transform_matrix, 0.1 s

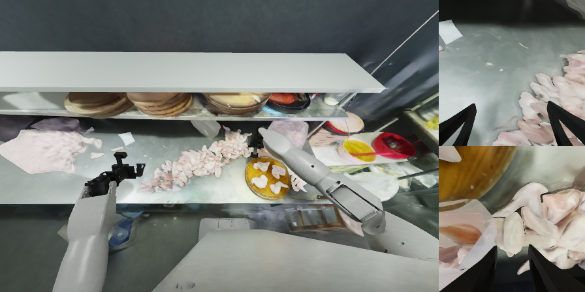R 610 -177 84, 20 -4 -98, 22 97 1, 39. L 420 523 182, 71 1 -71, 1 -100 -1, 89. Base. Head 0 58. Camera 161 62 822, 52 0 -85, 1 -100 1
right matrix: -0.953 0.225 0.204 0.610 0.221 0.974 -0.041 -0.177 -0.208 0.006 -0.978 0.084; gripper: 0.039
left matrix: 0.706 0.011 0.709 0.420 0.002 -1.000 0.013 0.523 0.709 -0.008 -0.705 0.182; gripper: 0.089
base: 0.000 0.000 0.000
head: 0.000 1.018

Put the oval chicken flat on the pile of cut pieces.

right matrix: -0.954 0.227 0.195 0.608 0.223 0.974 -0.040 -0.177 -0.199 0.005 -0.980 0.059; gripper: 0.038
left matrix: 0.707 0.010 0.708 0.420 0.001 -1.000 0.014 0.523 0.708 -0.010 -0.707 0.182
